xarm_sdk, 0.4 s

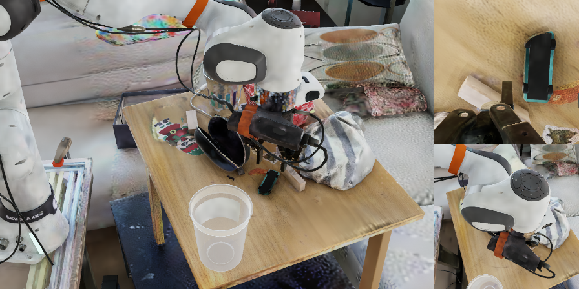R 556 -74 73, 0 1 -100, -86 51 0, 52. Camera 376 -894 867, 6 74 -66, 100 -9 -1
arm.set_servo_cartesian([555.8, -73.9, 73.4, -179.9, 0.4, -120.7])
arm.set_gripper_position(500)

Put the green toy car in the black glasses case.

arm.set_servo_cartesian([552.8, -73.8, 40.3, -180.0, 0.4, -120.7])
arm.set_gripper_position(505)
